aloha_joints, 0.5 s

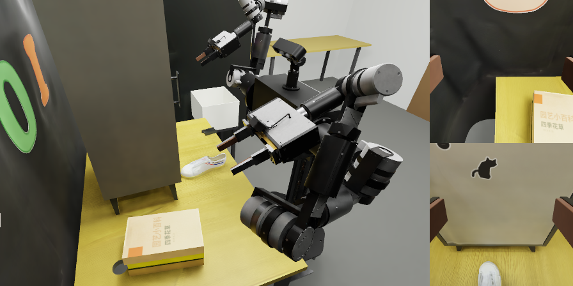R joints 103 84 -35 -103 133 59 70, 316 -225 571, 86 0 -50, 0 -100 0, 66. L joints -17 76 -74 -109 144 -140 148, 463 437 567, 92 -2 -40, -2 -100 -1, 74. Camera 634 813 883, -28 -77 -56, -94 34 0
[-0.293, 1.319, -1.292, -1.896, 2.507, -2.448, 2.581, 1.00, 1.804, 1.473, -0.618, -1.793, 2.323, 1.037, 1.227, 0.89]

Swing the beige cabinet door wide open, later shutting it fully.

[-0.293, 1.319, -1.292, -1.896, 2.507, -2.448, 2.581, 1.00, 1.587, 1.783, -0.584, -1.418, 2.371, 1.091, 1.238, 0.79]
